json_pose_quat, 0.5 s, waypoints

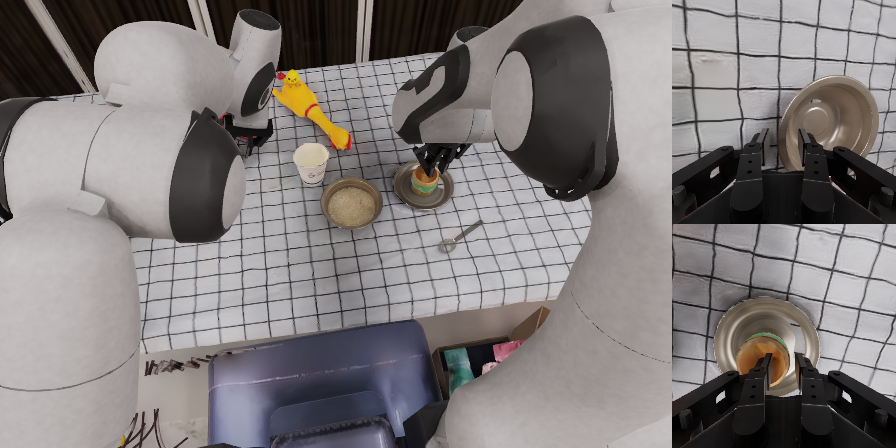R 527 -321 64, 0 0 -100, 17 -98 0, 24. L 659 105 57, 0 30 -96, 1 96 30, 30. Camera -7 -3 819, 49 -9 -87, -17 -98 0
{"right": {"position": [0.527, -0.321, 0.064], "rotation": [0.000, 0.996, 0.087, -0.002], "gripper": 0.024}, "left": {"position": [0.659, 0.105, 0.057], "rotation": [0.002, -0.003, -0.989, -0.149], "gripper": 0.030}}

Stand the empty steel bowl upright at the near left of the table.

{"right": {"position": [0.490, -0.331, 0.105], "rotation": [-0.057, 0.992, -0.067, -0.094]}, "left": {"position": [0.660, 0.108, 0.048], "rotation": [0.001, -0.002, -0.989, -0.147], "gripper": 0.000}}
